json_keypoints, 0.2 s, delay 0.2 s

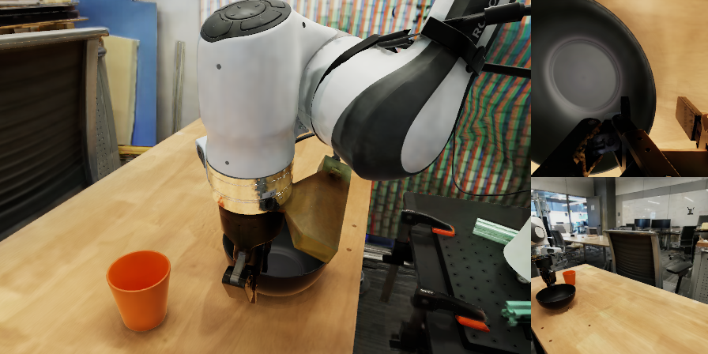R 445 216 54, 0 -22 -98, 0 98 -22, 44. Camera 344 574 407, 23 -86 -46, -96 -29 6
{"arm": {"points": [445.1, 242.3, 171.2, 445.5, 184.7, 61.2, 445.2, 247.0, 47.2]}}

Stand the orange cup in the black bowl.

{"arm": {"points": [447.4, 253.6, 213.1, 447.9, 196.0, 103.0, 447.4, 258.5, 88.9]}}
